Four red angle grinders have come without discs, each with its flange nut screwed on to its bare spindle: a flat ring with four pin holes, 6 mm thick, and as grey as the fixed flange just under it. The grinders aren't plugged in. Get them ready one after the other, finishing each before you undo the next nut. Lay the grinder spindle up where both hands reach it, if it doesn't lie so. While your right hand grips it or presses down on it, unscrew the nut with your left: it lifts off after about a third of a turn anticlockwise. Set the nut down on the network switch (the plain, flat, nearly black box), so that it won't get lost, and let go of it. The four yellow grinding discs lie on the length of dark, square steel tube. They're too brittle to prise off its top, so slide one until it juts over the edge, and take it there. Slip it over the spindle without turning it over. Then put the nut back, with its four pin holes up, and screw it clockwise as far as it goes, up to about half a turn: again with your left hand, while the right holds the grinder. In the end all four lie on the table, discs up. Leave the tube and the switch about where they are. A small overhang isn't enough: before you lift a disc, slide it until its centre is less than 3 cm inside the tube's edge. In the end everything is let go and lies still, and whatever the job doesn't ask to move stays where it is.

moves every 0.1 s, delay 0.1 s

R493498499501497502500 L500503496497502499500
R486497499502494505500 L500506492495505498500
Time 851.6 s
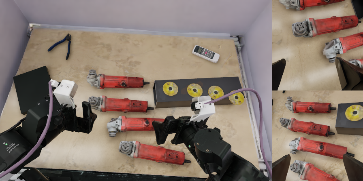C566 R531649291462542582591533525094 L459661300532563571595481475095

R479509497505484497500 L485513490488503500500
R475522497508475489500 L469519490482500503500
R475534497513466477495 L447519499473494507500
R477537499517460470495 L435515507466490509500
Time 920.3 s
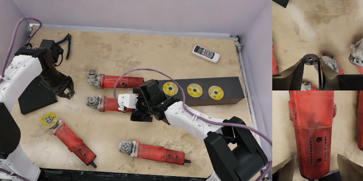C566 R512702319454584529507471595073 L430690327499600499568501573027

R502460486501498499500 L429508514503567500490
R501459486501498500500 L432510515503559500490
R501467484499498499500 L438512515504552500490
R514476469491498493500 L456514511502537500490
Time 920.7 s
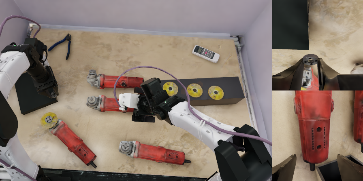C566 R513693317454584530506470595073 L411696331500600499595501532027

R528481455484499486500 L472516506501525499490
R546471470480498477505 L485510504501515499490
R558461491479497471505 L492505502500509498490
R564462519479495466511 L496502499500506498490
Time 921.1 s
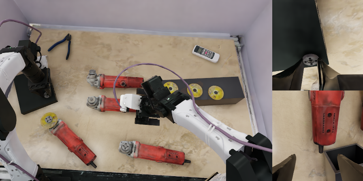C566 R519684313464591519503480598078 L407700332499600501598501519027

R572477531476494461508 L497500498499504498490
R563498535477492464506 L497499498499503498490
R550504536481491471500 L497498498499503498490
R538509518486491481500 L498498498499503498490
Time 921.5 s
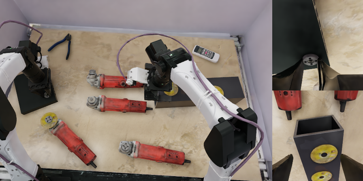C566 R535679336492599507500493600085 L406700332499600501598501518027

R531512502488492487500 L498498498499503498490
R524511484489493491500 L498498498499502498490
R517509482490494493500 L498498498
R511509484492495495500 L498498498
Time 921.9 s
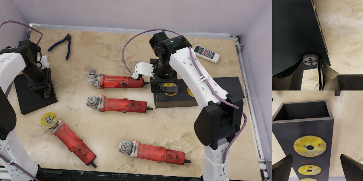C566 R540681337498600502497498600085 L406700332500600501599500515027

R509507485493496496500 L499498498
R508506486493497496500
R507504487494497497500 L501498500
R507503488494497497500 L502498501
